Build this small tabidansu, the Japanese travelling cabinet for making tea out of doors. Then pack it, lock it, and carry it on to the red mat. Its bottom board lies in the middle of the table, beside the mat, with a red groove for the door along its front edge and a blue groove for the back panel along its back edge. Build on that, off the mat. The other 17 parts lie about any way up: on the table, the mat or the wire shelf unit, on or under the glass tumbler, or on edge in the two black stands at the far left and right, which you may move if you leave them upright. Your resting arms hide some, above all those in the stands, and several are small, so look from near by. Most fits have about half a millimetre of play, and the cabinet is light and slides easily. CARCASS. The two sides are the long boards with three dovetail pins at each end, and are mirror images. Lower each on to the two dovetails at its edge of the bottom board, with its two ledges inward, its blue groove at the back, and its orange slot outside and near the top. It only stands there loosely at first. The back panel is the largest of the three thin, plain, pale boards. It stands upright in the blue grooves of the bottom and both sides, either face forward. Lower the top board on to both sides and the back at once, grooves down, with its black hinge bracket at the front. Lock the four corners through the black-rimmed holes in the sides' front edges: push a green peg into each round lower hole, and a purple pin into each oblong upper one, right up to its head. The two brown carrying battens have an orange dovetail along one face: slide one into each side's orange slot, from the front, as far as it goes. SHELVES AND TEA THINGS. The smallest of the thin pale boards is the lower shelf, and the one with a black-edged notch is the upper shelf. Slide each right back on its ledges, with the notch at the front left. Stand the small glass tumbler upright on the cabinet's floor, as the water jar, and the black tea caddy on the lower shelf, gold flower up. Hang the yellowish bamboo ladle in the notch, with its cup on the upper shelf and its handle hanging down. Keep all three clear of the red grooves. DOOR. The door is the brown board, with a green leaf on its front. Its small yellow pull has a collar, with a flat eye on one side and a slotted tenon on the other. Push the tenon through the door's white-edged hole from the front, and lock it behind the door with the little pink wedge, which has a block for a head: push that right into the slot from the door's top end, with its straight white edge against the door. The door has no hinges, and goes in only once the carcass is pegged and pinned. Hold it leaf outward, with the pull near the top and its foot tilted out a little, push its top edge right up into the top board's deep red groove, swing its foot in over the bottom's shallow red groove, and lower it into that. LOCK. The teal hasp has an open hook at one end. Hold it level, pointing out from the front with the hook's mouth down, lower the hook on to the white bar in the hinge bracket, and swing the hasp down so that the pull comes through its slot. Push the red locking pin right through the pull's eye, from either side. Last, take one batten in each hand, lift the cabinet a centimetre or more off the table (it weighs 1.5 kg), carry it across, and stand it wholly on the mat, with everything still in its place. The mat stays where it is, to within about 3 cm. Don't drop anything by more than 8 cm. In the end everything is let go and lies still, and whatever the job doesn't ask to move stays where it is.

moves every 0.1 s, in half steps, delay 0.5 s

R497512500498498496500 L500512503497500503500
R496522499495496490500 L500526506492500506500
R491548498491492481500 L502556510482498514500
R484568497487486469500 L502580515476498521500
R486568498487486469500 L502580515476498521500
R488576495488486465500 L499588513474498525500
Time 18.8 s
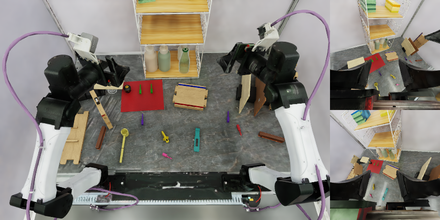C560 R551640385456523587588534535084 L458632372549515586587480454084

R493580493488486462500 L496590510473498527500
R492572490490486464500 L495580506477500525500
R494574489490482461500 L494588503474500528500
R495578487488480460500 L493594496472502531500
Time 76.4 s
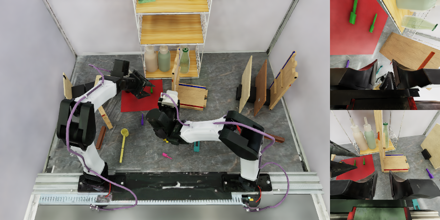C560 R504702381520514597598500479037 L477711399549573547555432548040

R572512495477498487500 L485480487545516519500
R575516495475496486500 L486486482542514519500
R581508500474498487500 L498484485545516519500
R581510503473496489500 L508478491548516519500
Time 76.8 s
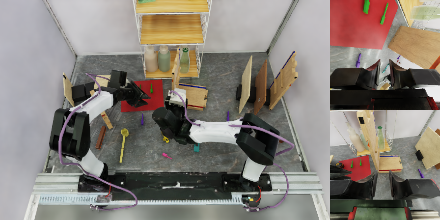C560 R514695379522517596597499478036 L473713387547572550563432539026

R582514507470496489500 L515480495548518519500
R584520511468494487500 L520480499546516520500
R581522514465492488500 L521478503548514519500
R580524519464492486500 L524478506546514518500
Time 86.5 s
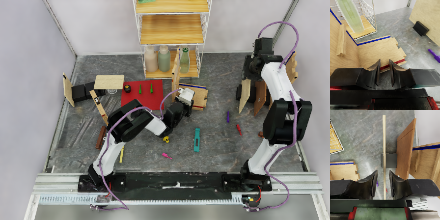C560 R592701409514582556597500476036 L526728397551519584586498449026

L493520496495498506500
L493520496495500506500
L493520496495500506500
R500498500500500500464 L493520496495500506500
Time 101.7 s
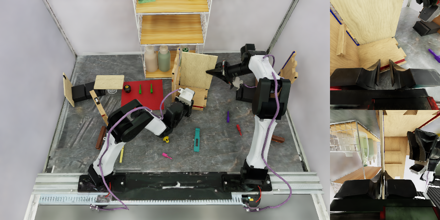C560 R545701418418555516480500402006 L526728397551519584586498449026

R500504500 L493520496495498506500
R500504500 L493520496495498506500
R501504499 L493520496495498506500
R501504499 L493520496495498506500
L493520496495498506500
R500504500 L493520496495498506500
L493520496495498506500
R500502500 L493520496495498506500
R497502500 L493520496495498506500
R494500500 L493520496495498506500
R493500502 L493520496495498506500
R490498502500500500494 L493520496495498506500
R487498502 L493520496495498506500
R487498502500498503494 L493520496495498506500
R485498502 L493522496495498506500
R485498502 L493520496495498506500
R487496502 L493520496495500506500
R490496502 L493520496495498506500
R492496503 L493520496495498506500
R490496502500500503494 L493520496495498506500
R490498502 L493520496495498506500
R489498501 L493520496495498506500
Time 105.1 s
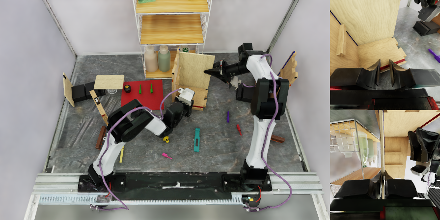C560 R542701418419557516480500402006 L526728397551519584586498449026

R507502498 L493520496495498506500
R507502498 L493520496495498506500
R507502498 L493520496495498506500
R507502498 L493520496495498506500
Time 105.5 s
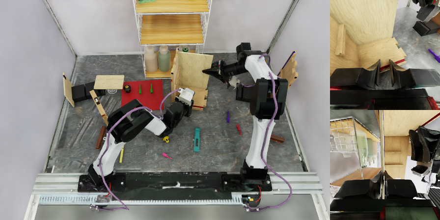C560 R540701419419556516480500402006 L526728397551519584586498449026

R506502497 L493520496495498506500
R503502497 L493520496495498506500
L493520496495498506500
L493520496495498506500
L493520496495500506500
L493520496495498506500
L493520496495498506500
L493520496495498506500
R500500500499500501530 L493520496495498506500
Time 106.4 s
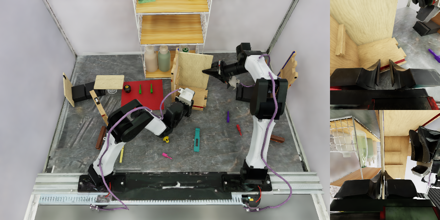C560 R540701419419556516481500402006 L526728397551519584586498449026

R500500500499500501530 L493520496495498506500
R500500500499500501526 L493522496495498506500
R503506503 L493520496495498506500
R503506506 L493520496495498506500
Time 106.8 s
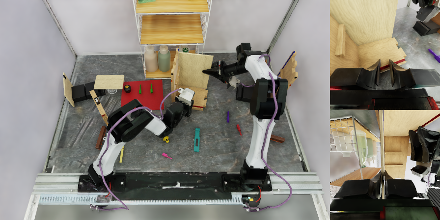C560 R541701419419556516481500402006 L526728397551519584586498449026

R503508506 L493520496495498506500
R503508506 L493520496495498506500
R504506504 L493520496495498506500
R507504504 L493520496495498506500
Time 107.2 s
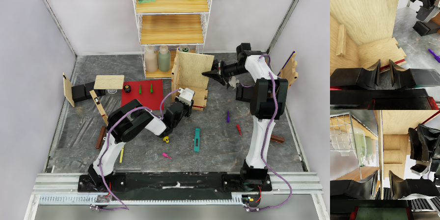C560 R540700418417554515482500402035 L526728397551519584586498449026

R511500502 L493520496495498506500
R517496502 L493520496495498506500
R523490499 L493520496495498506500
R528484499 L493520496495498506500
R534480496 L493520496495498506500
R536476493 L493520496495500506500
R535478491 L493520496495498506500
R529482489 L493520496495498506500
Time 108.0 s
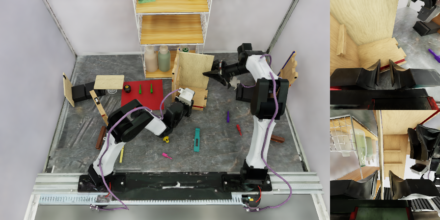C560 R542700418418554515481499402035 L526728397551519584586498449026

R521488489 L493520496495498506500
R514492491 L493520496495498506500
R507496493 L493520496495498506500
R501498496 L493520496495498506500
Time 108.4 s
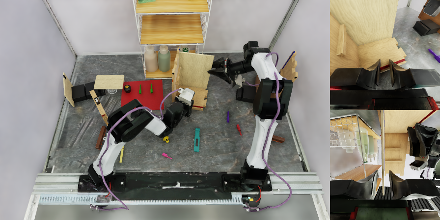C560 R548696418418555517480500402035 L526728397551519584586498449026

L493520496495498506500
L493520496495500506500
L493520496495498506500
L493520496495498506500
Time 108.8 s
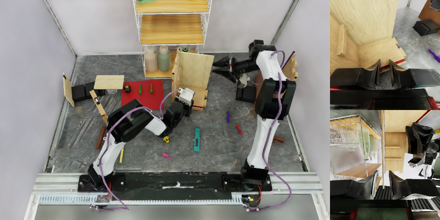C560 R551694417418555516480500402035 L526728397551519584586498449026

L493520496495498506500
L493520496495498506500
L493520496495498506500
L493520496495498506500
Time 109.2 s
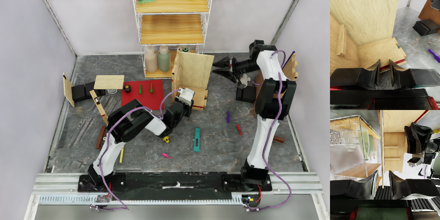C560 R551694416418555516481499402035 L526728397551519584586498449026

L493520496495498506500
L493520496495498506500
L493520496495498506500
L493520496495498506500
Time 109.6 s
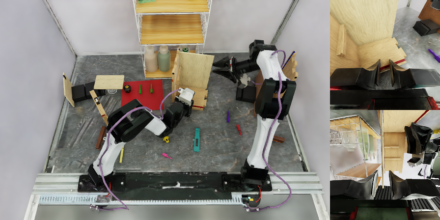C560 R551694416418555515481500402035 L526728397551519584586498449026

L493520496495498506500
L493520496495498506500
L493520496495498506500
L493520496495498506500
R503496500 L493520496495498506500
R507492498 L493520496495498506500
R512482492503498500500 L493520496495498506500
R516476485506498503500 L493520496495498506500
R519468474513496506500 L493520496495498506500
R519460461520494510500 L493520496495498506500
R507450442530490514500 L493520496495498506500
R497438429543488518500 L493520496495498506500
R486428423556486519500 L493520496495498506500
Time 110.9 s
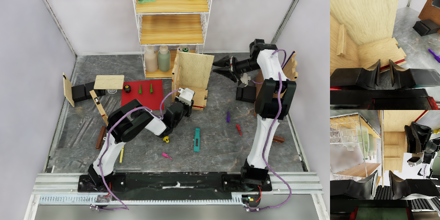C560 R552692416418555515482501402035 L526728397551519584586498449026

R485428424563484520500 L493520496495498506500
R488436427569486516500 L493520496495498506500
R491446430570486512500 L493520496495498506500
R495454428570490504500 L493520496495498506500
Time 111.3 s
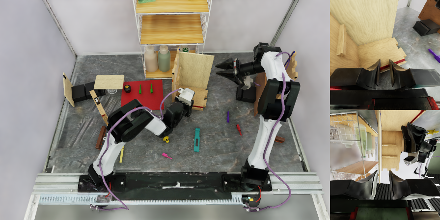C560 R554691410415550516485505401035 L526728397551519584586498449026

R499454429571492497500 L493520496495498506500
R504458430570496488500 L493520496495498506500
R508462432569498484500 L493520496495498506500
R514470440565502478500 L493520496495498506500
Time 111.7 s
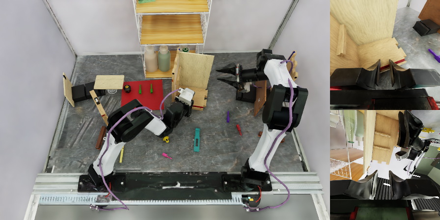C560 R552684398410539520490527404035 L526728397551519584586498449026

R517476448562506473500 L493520496495498506500
R525482461555512466500 L493520496495498506500
R531488472549518461500 L493520496495498506500
R539492487545524457500 L493520496495498506500
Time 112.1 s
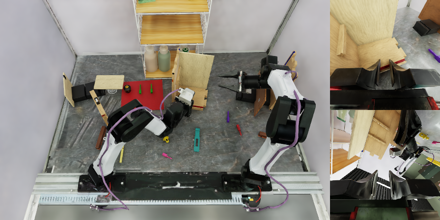C560 R552679387411535528494553416035 L526728397551519584586498449026

R545496495539528454500 L493520496495498506500
R550498502537532453500 L493520496495498506500
R554498506535534453500 L493520496495498506500
R557498509533536452500 L493520496495498506500
